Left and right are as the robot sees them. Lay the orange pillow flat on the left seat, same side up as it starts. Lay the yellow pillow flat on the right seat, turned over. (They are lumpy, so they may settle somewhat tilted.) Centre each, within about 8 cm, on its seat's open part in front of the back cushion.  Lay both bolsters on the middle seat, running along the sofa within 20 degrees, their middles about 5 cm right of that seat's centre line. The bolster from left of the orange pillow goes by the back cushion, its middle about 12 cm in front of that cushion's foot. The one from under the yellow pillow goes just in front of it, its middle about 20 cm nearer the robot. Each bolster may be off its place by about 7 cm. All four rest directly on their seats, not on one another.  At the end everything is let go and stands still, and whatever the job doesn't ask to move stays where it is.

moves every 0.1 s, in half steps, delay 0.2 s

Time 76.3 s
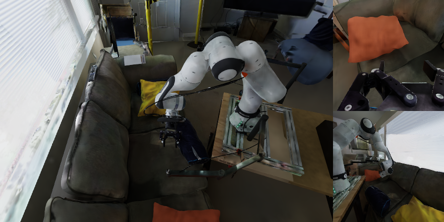C549 R507722368495550413405525520078e559583398

R536462583515488514500
R530466568512492514500
R531470570513490515500
R536476574518488515500
R542480585522486518500
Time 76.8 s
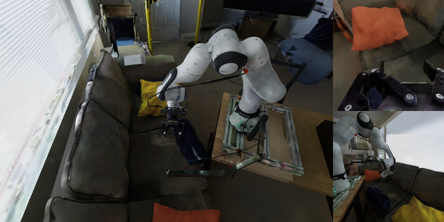C549 R511718382498555417403520516078e562578401

R534480568518488515500e536454530
R536482567519488517500e539454528
R541484571523486519500
R546488580525482520500
R537486560519486517500
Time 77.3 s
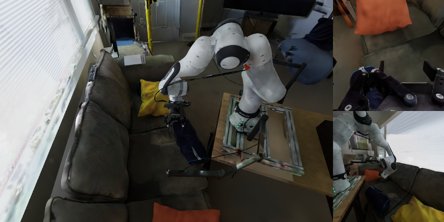C549 R517718395502565424401513509078e565574405

R538486561519486517500
R541488567523484519500
R547492579525480520500
R552490583526480522505
R552490583528478521505
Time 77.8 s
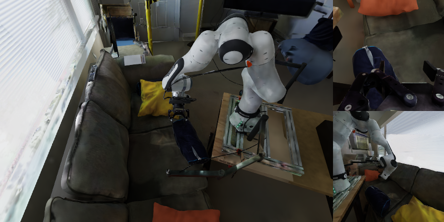C549 R524718409504575434400506501078e569570407

R551490581528478521500
R552490579528478521500
R552490579528478521500
R549490573527478519500
R539488552519482517500
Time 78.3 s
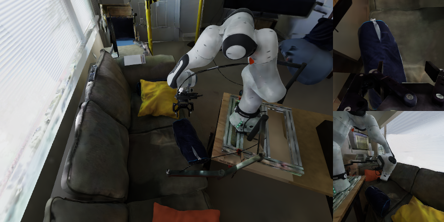C549 R532719427504585448401498489083e573566409

R533488541516484516505e540470518
R528490537515484514505
R527490535514486513500
R523488533512488514500
R521488529510490513500
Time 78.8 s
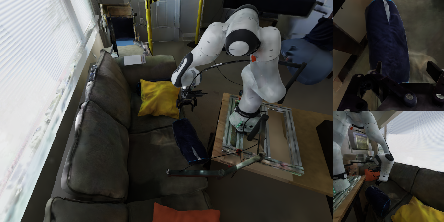C549 R538720437503591459402494479088e576563410

R519486526509492511500
R516486523506492510500
R515486522506492510500
R514488520506492510500
R514488520506492510500
